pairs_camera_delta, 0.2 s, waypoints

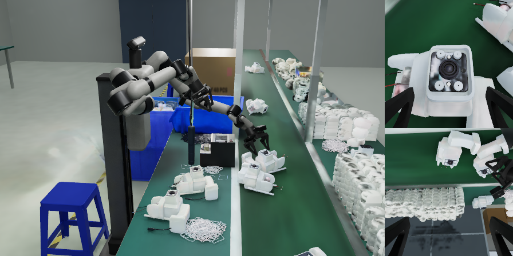R 80 -98 1644, 58 79 22, 14 -36 92, 89. L 357 116 1892, 43 86 -29, -86 29 -42, 77. Camera 870, 0 -94 -34

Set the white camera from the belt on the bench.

L: position x=+6 y=+12 z=-11 rotation rx=-0.4 ry=+0.2 rz=+0.0 grip=-2
